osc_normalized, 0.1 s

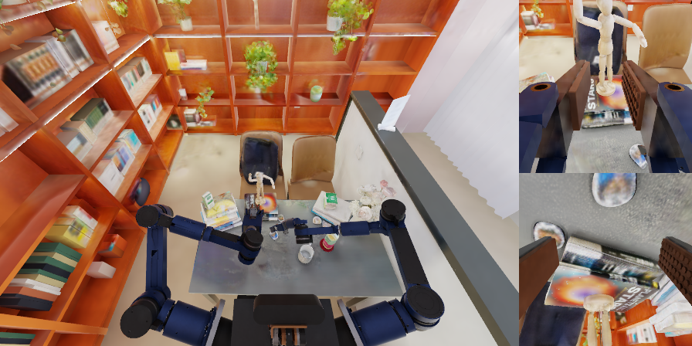R 495 -30 111, 38 28 -88, -47 88 7, 71. L 463 93 383, 89 -6 -45, -7 -100 1, 25. Camera -75 57 1256, 66 1 -75, 0 -100 -2

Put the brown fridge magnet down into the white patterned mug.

[0.011, -0.055, -0.069, 0.034, 0.101, -0.135, -0.92, 0.000, 0.000, 0.000, 0.000, 0.000, 0.000, 0.35]
